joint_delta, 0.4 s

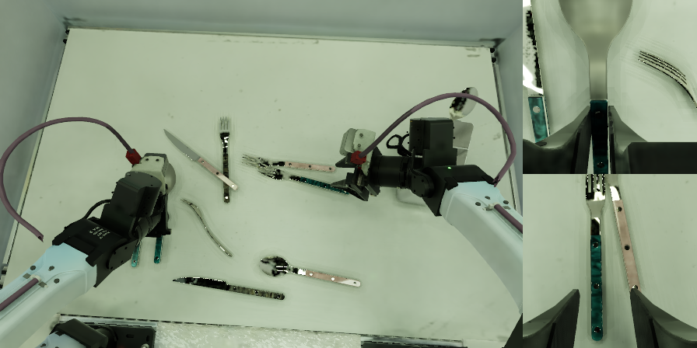R joints 6 102 59 -20 -52 -58, 359 -148 83, 19 82 -54, 98 -22 2, 41. L joints -22 79 35 -19 -11 -20, 262 220 34, 49 -1 -87, 1 -100 1, 12. Camera 157 -4 749, 28 2 -96, 6 -100 -1

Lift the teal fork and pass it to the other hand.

R498492490469505480501 L498521475548491500488
